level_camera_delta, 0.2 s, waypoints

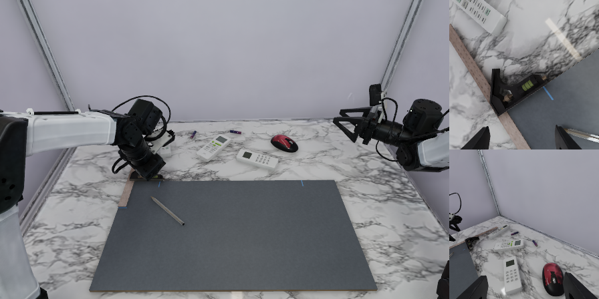R 314 445 651, -82 -1 57, 56 19 81, 67. L -227 560 584, -5 88 46, 76 34 -56, 57. Camera 656, -1 65 76, 100 1 0

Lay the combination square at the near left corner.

R500500500500500500501 L501515506481532504501
